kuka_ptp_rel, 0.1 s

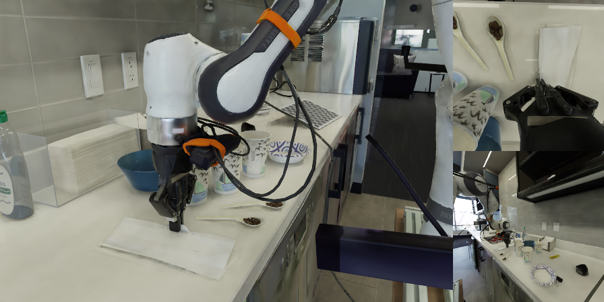R joints 12 16 18 -123 -8 139 35, 496 275 25, 0 0 -100, -2 100 0, 9. Camera 153 798 374, 39 -87 -31, -91 -41 0

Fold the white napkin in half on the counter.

PTP_REL {A1 -0.03, A2 -0.21, A3 0.01, A4 -0.18, A5 -0.06, A6 0.03, A7 -0.19}
GRIP(0.0)
